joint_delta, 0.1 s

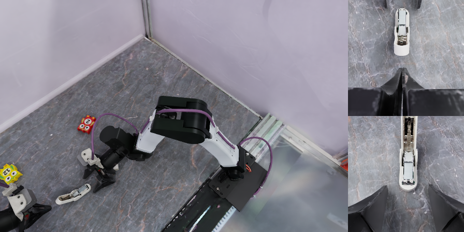R joints 35 125 56 46 -48 -19, 326 74 25, 8 96 -25, 100 -7 2, 59. L joints 3 113 79 -67 53 103, 337 206 72, -8 -81 -58, -100 9 1, 0. Camera -1 8 805, 34 -36 -87, -72 -70 1

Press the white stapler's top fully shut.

R509509510510521518501 L487495493522503483500
